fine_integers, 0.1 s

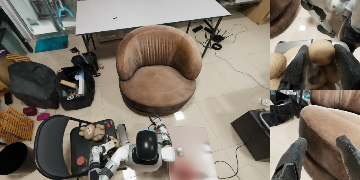R 357 -74 469, 83 55 -8, 55 -80 22, 40. L 61 203 574, 37 -65 -66, -89 -44 -6, 28. Camera -171 46 1637, 56 3 -82, 5 -100 -1
35682,-7445,46876,-19661,-8491,-19514,4013,6133,20321,57437,21532,-13763,10164,2752

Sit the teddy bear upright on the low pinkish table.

33153,-6628,48707,-18615,-9497,-20279,3936,7471,19278,58969,20971,-12117,11711,0
